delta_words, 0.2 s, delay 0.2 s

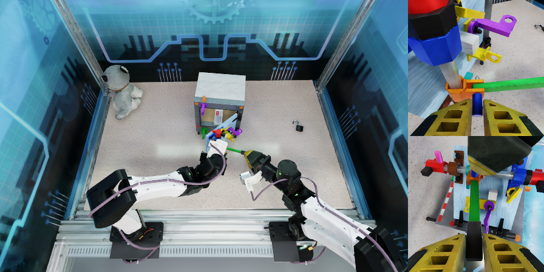R 155 820 402, -64 22 74, -22 -97 10, 14. L 52 837 425, 37 46 81, 91 0 -42, 9. Camera 984, -1 86 51, 100 1 0

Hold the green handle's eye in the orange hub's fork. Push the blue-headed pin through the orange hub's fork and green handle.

R right 0 tipaway 0 close 14 L right 2 near 2 tipaway 0 open 15
